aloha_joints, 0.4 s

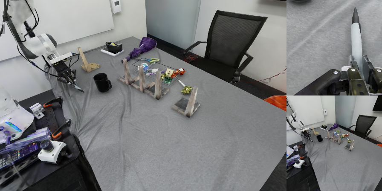R joints 25 32 23 -135 -56 120 -11, 310 192 39, 16 -66 -74, -97 -26 2, 14. Camera 263 -713 611, 40 62 -68, 81 -59 -6
[0.439, 0.553, 0.397, -2.365, -0.974, 2.086, -0.189, 0.16]

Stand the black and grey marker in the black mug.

[0.207, 0.074, 0.442, -2.538, -0.705, 2.230, -0.683, 0.00]
